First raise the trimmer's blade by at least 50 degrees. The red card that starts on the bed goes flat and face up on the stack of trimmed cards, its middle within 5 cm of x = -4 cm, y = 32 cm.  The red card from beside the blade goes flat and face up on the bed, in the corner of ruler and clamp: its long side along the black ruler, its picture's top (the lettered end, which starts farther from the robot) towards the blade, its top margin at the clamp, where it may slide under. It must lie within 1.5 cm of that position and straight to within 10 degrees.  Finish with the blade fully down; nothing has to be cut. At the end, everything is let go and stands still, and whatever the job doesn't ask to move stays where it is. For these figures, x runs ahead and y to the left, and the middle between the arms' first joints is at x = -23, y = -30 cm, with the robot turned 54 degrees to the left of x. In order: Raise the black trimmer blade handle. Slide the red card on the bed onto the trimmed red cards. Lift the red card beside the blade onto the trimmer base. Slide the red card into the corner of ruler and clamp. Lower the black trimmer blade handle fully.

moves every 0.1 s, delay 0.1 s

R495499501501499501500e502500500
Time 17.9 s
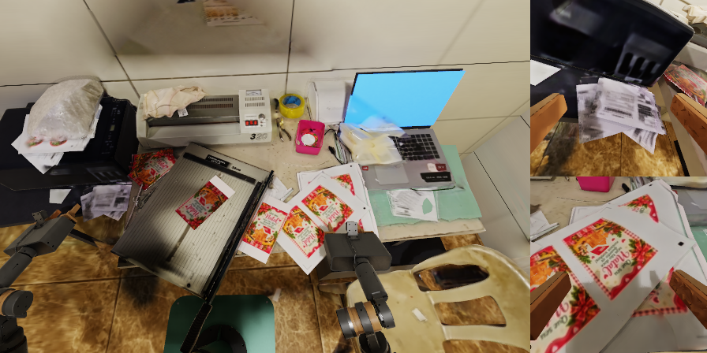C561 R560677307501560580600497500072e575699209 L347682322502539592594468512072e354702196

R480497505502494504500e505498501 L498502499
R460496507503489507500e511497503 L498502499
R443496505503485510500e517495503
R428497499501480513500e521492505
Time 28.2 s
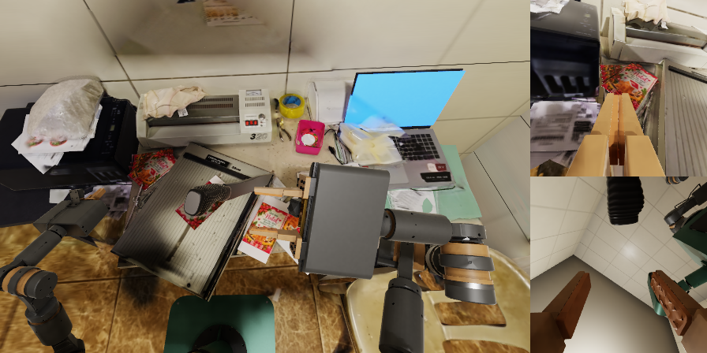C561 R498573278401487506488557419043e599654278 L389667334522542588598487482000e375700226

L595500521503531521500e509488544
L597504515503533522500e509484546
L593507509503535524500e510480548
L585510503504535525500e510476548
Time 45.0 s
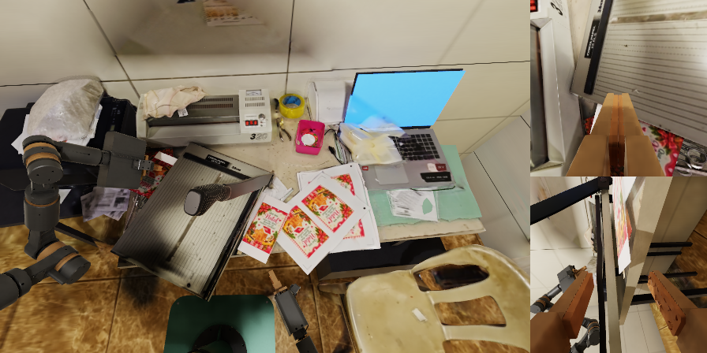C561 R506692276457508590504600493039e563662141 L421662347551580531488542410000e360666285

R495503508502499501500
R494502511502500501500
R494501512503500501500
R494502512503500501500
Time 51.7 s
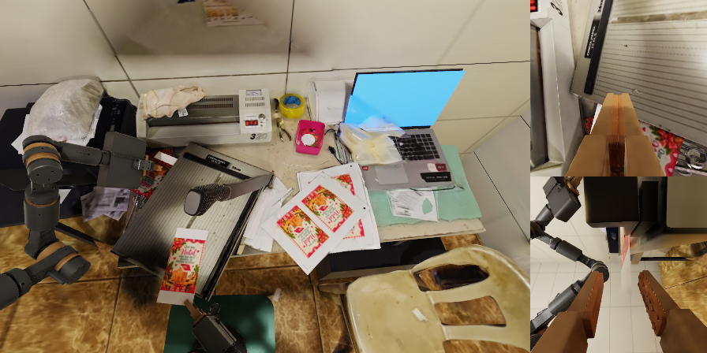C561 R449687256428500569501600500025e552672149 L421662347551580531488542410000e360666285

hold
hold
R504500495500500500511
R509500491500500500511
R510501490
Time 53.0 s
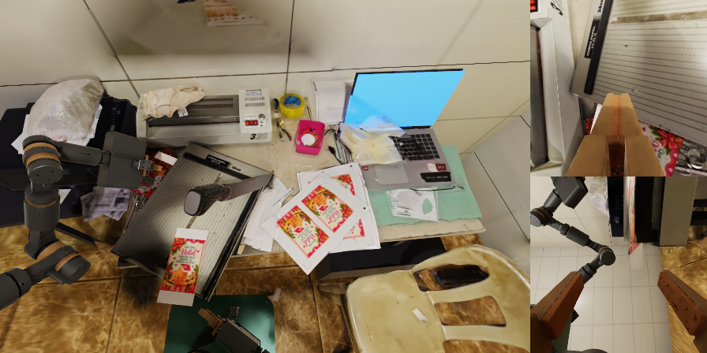C561 R464680250413500549500600499058e584675164 L421662347551580531488542410000e360666285

R523480501500482499509
R520472507496485501508
R517466512491488501505
R515462515488490501500
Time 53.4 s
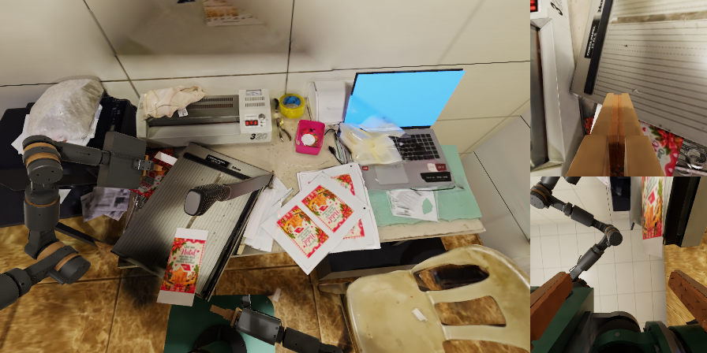C561 R472668253404502527499599489071e605678191 L421662347551580531488542410000e360666285

R513460517487491502500
R512459518487492502500
R512460518487492501500
R512459518488491502500e521477568
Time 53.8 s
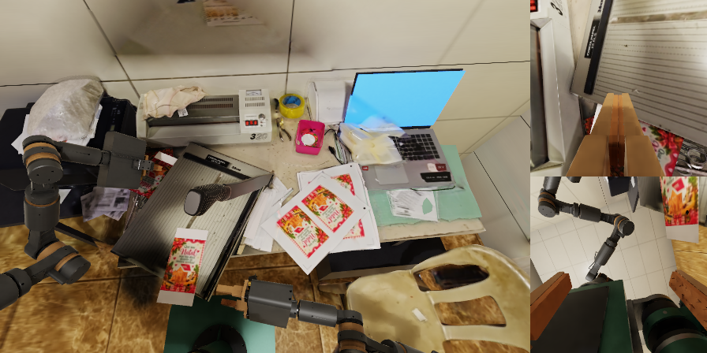C561 R477651260401504513500594465071e612675216 L421662347551580531488542410000e360666285

R513459519488492502500e520470563
R512456519488492503500
R510453519488493505500
R509451519489494507500
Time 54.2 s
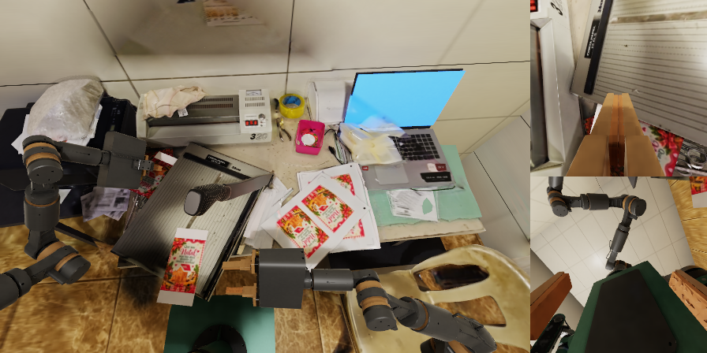C561 R482632267400500499501584446071e616668239 L421662347551580531488542410000e360666285

R507450517490494509500
R508452521490496508500
R510454524489498507500
R512458530489500506500e490497523
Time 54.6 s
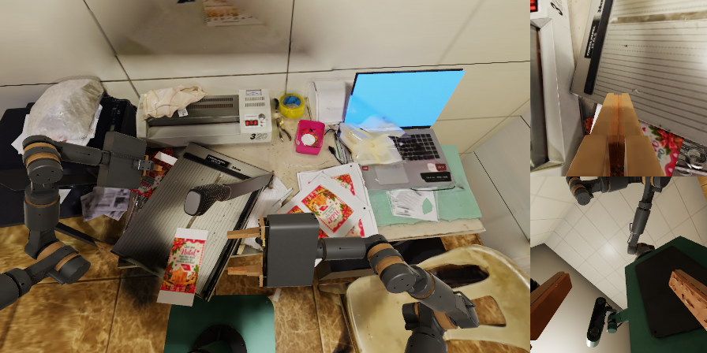C561 R486611276401487493495573432071e612666252 L421662347551580531488542410000e360666285

R514463534488501505500e492494521
R515465536488502504500
R515465536489503503500
R509480520494502502500
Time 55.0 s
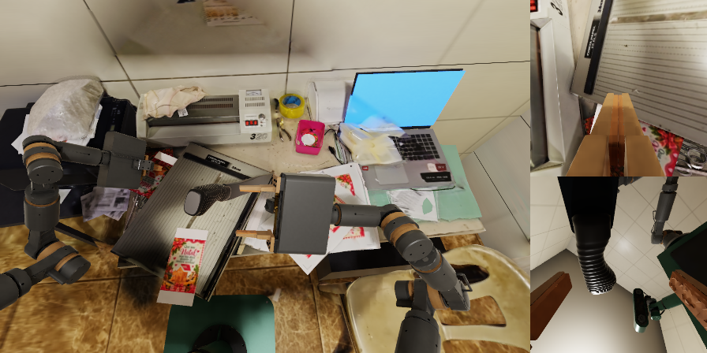C561 R492595291402480499490558419071e610663260 L421662347551580531488542410000e360666285

R502496504e496503503
Re495505501
hold
hold
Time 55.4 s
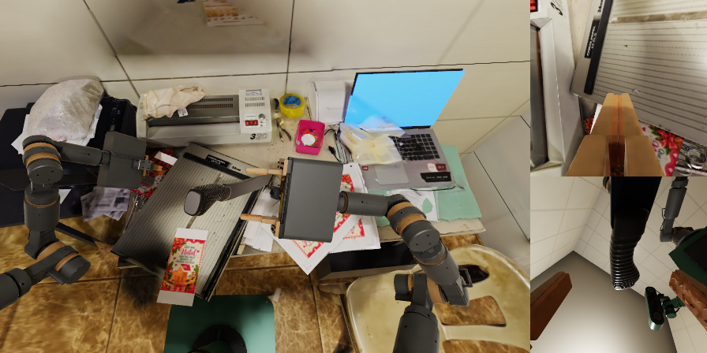C561 R493594293402480500488557419071e609661262 L421662347551580531488542410000e360666285

hold
L502489492
L504477484
L504474483
L505473483
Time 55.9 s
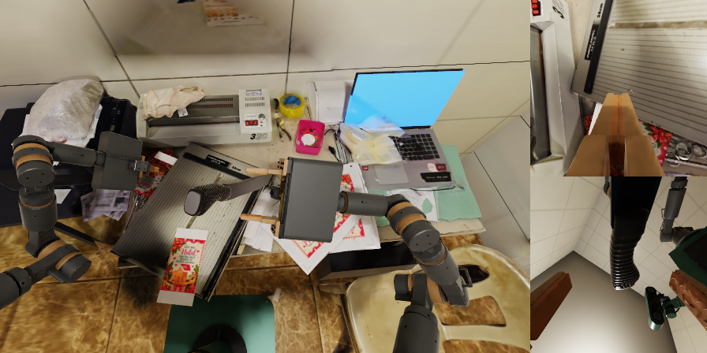C561 R493594293402480500488557419071e609661262 L421656342550581531488541410000e361664287

L503485491
L501496498
hold
hold
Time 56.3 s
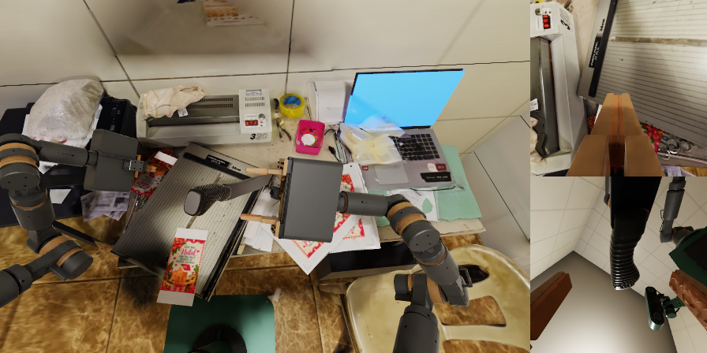C561 R493594293402480500488557419071e609661262 L422651340551580531488542410000e364663287

L502505497e501504497
L506517487498499500500e506515489
L511532474495498499500e511528478
L516542461493498498500e516538466
L518547449491497497500e520543455
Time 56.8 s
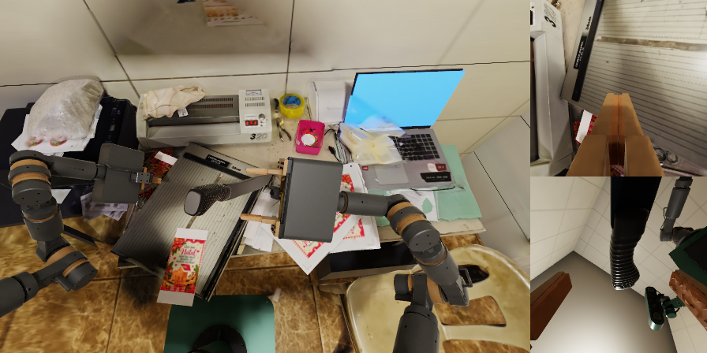C561 R493594293402480500488557419071e609661262 L426663330551582528491537408000e368673278

L519545440489495495500e522544445
L518539435488494492500e523541438
L515532434487493491500e523536434
L511524436486492490500e522527434
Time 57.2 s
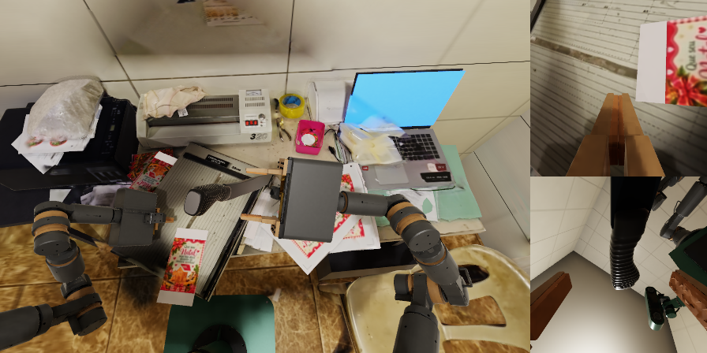C561 R493594293402480500488557419071e609661262 L434680304557580520504521402000e378689255

L509516443487492490500e520519438
L505510453488493492500e517512448
L503506465490494493500e513506460
L501503480493496495500e508503475
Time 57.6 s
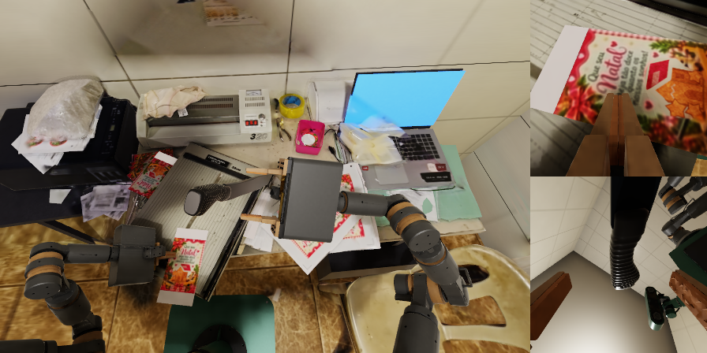C561 R493594293402480500488557419071e609661262 L437685284565575514517503401000e385696234

L500501492497499498500e503501491
hold
hold
hold
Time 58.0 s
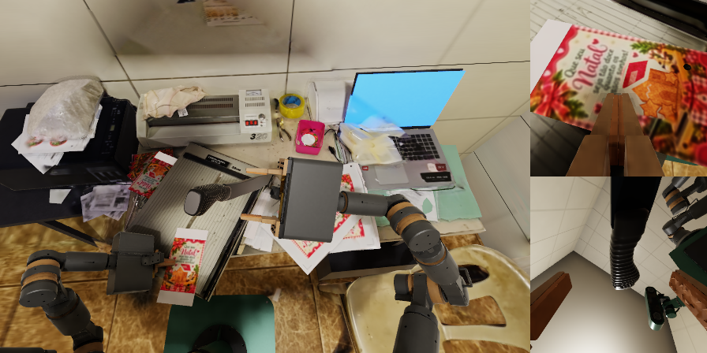C561 R493594293402480500488557419071e609661262 L437685281566574512518500402000e386696229

hold
L501506502
L502513504
L501510502
L500504500
hold
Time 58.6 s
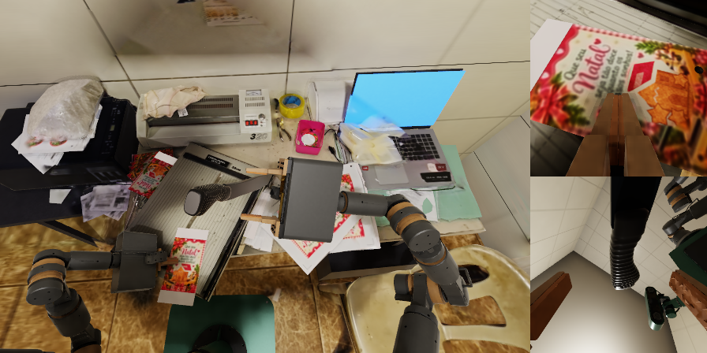C561 R493594293402480500488557419071e609661262 L438687283568572513518501402000e385697228

L499501500
L499500500
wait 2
L505501500
L511501500
L511500500e512496496
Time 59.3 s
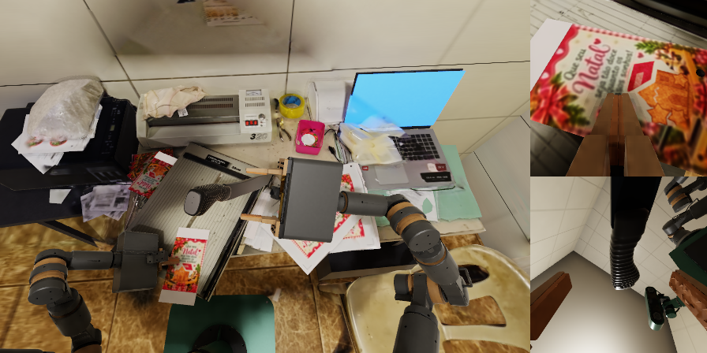C561 R493594293402480500488557419071e609661262 L440687283568573513518501402000e387696228

L510500502e514495497
L512500504
L510500504
L510500505
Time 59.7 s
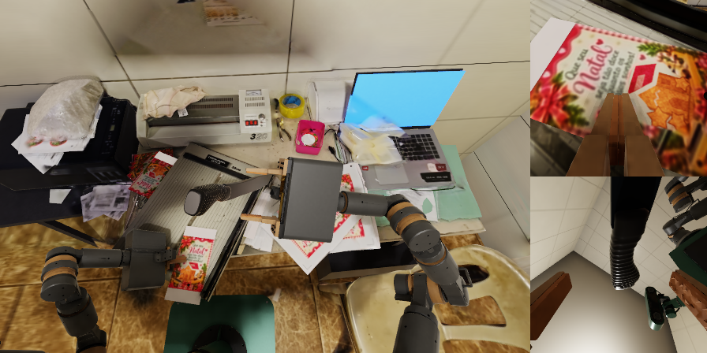C561 R493594293402480500488557419071e609661262 L445687284567573513518501402000e390695227

L511501506
L509501506
L509500505e510495500
L512500505e512494499
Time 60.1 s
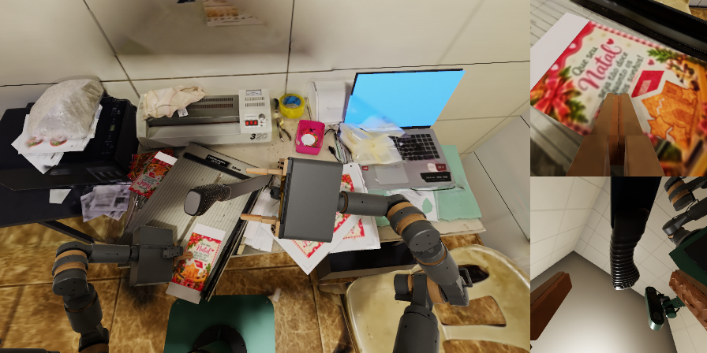C561 R493594293402480500488557419071e609661262 L449687287567573513518501402000e393694229

L511500503
L510500503
L512500503
L511501502
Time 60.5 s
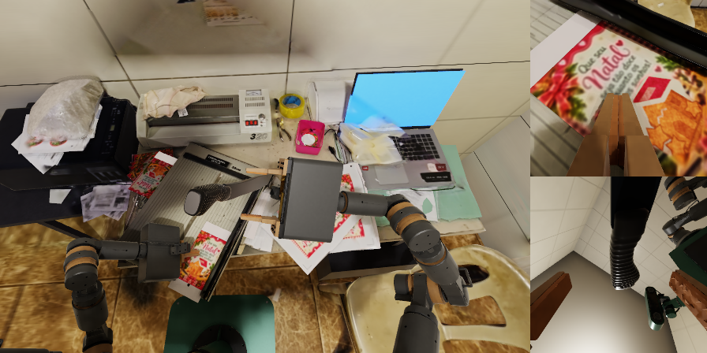C561 R493594293402480500488557419071e609661262 L454687289567573513518501402000e396692229

L511501501
L513500500
L511500500e511495495
L510501497e511495492
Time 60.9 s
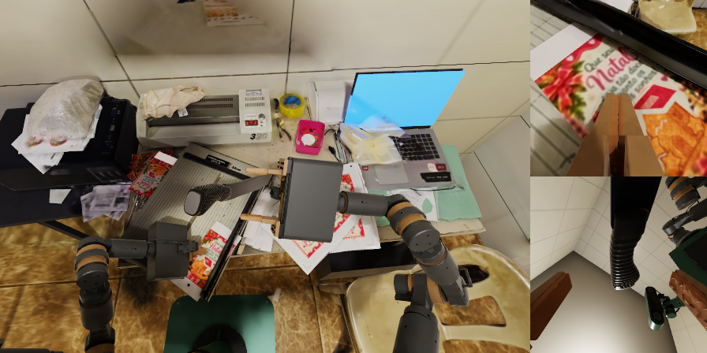C561 R493594293402480500488557419071e609661262 L459687290567573513518501402000e398691228

L513501494
L511501495
L510501500
L511500504
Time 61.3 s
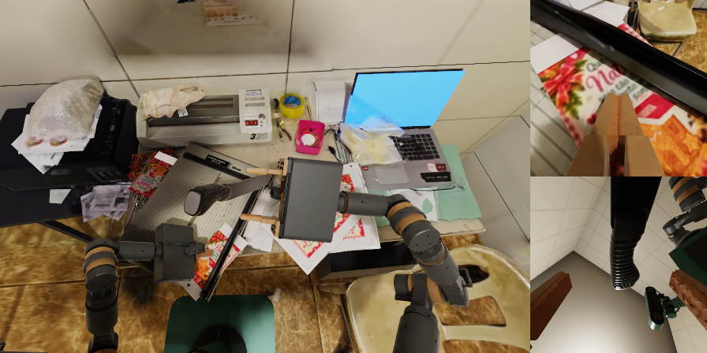C561 R493594293402480500488557419071e609661262 L464687289567573513518501402000e401689227

L507500503
L504501507e508495500
L504501512e509493503
L504501511
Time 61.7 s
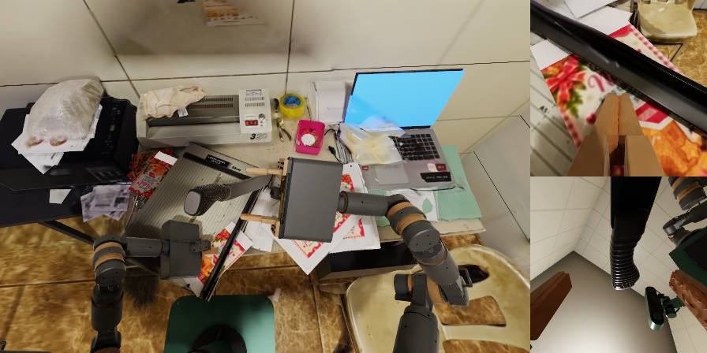C561 R493594293402480500488557419071e609661262 L467687292567573512518500402000e403688228

L503501511
L503501513
L502500511
L501499511
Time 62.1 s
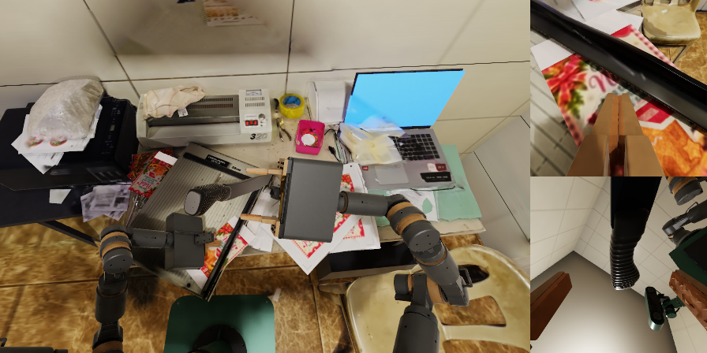C561 R493594293402480500488557419071e609661262 L468687296567573512518500402000e405686231

L502500513
L502500512
L503500511
L503501513
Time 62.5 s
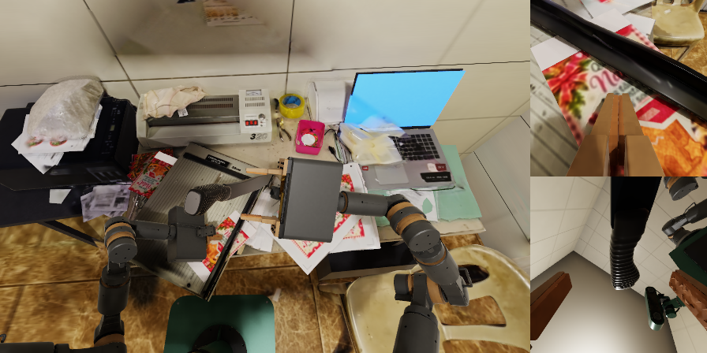C561 R493594293402480500488557419071e609661262 L469687302567573512518500402000e406684235

L502501512
L502500511
L503500513
L502500511
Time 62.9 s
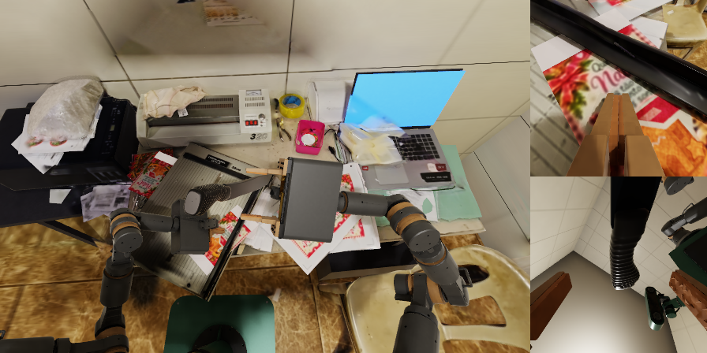C561 R493594293402480500488557419071e609661262 L470687307567573512518500402000e406682238

L502500511
L503501513
L503500511e495498512
L502500511e494499513
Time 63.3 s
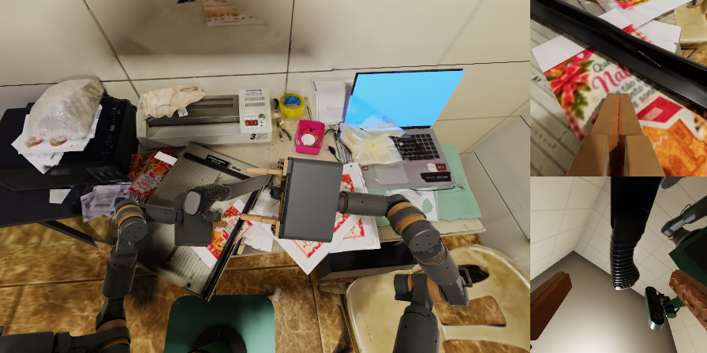C561 R493594293402480500488557419071e609661262 L472687311567573512517500402000e406680242

L502501514
L502501512
L502500511
L502501513
